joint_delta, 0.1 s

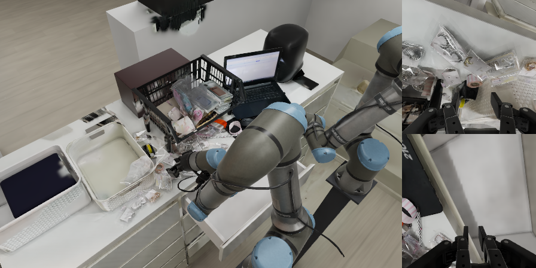R joints -35 -91 -144 -14 82 163, 378 -56 504, 30 21 -93, -91 35 -22, 21. L joints -81 -111 -140 28 97 -187, 546 290 523, 67 24 -70, -33 94 0, 58. Camera -67 642 1538, 50 -42 -76, -65 -76 0

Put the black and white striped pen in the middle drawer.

R348411593541605459497 L500500500500500500499
